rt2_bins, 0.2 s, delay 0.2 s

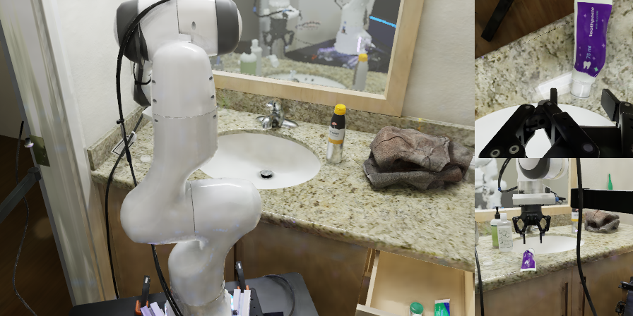R 530 -37 67, -2 0 -100, 84 55 -2, 58. Camera -699 57 845, 83 -17 -54, -20 -98 0

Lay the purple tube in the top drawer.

0 128 128 128 128 128 128 88
